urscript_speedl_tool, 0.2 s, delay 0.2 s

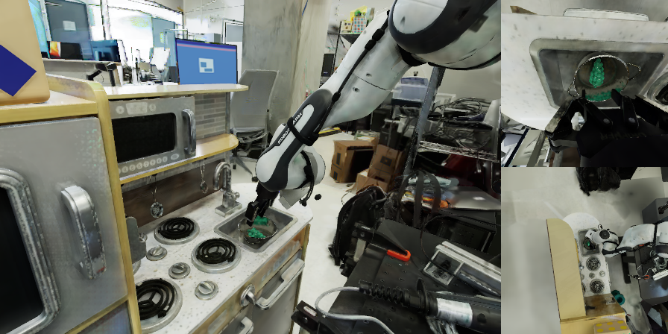R 41 468 736, -23 96 17, -57 1 -82, 65. Camera 484, 2 36 93, 100 -5 0

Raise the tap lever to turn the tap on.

speedl(in_tool([-0.010, -0.002, -0.022, 0.00, -0.01, 0.00]), a=5)
rq_move(0)
